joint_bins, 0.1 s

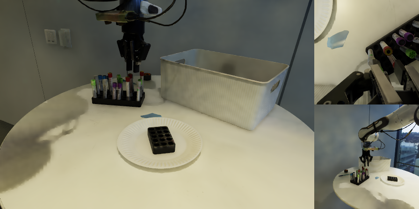R joints 2 6 -2 -104 -1 105 18, 568 -7 138, -9 -1 -100, 31 95 -3, 30. Camera -57 -355 346, 83 34 -44, 39 -92 3

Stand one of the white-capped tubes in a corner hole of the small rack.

127 129 127 128 127 128 124 89
